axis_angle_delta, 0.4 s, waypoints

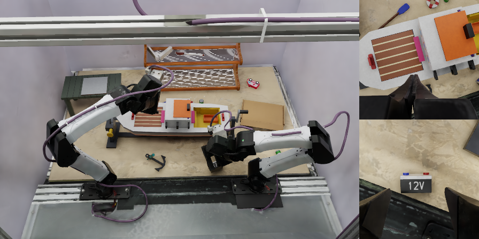R 99 -154 67, 59 25 -76, 39 -92 0, 86. L 224 100 264, 74 -24 -63, -30 -95 1, 0. Camera -638 29 1172, 66 -2 -75, -4 -100 0

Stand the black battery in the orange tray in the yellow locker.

right position: -0.1 0.5 -4.3; rotation: 0.84 0.43 -0.32 0.6; gripper: 7.6
left position: 0.0 0.0 0.0; rotation: 0.82 0.58 -0.01 0.1
